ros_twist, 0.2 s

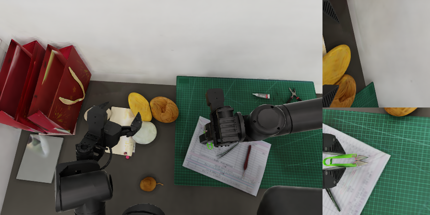R 282 28 49, 0 0 -100, 14 -99 0, 25. L 371 342 116, 78 -23 -59, -28 -96 0, 108. Camera 131 207 856, 32 1 -95, 5 -100 1

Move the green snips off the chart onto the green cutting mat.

right_twist: {linear: {x: 0.121, y: -0.076, z: -0.001}, angular: {x: 0.00, y: 0.01, z: -0.35}}
right_gripper: {position: 0.000}
left_twist: {linear: {x: 0.000, y: 0.000, z: 0.000}, angular: {x: 0.00, y: 0.00, z: 0.00}}
left_gripper: {position: 0.108}
